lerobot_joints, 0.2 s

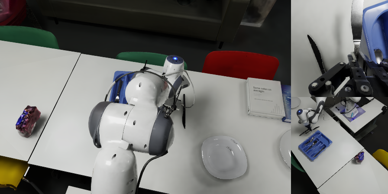R joints 1 34 -8 -104 7 133 -1, 624 -72 87, -9 1 -100, 16 99 -1, 10. Camera 12 -95 1110, 53 12 -84, 22 -98 0
{"j1.pos": 1.2, "j2.pos": 34.2, "j3.pos": -8.2, "j4.pos": -103.8, "j5.pos": 7.0, "j6.pos": 132.5, "j7.pos": -0.9, "grip.pos": 12}

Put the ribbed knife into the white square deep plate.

{"j1.pos": -1.9, "j2.pos": 29.7, "j3.pos": -9.0, "j4.pos": -110.5, "j5.pos": 8.3, "j6.pos": 133.9, "j7.pos": -4.8, "grip.pos": 1}
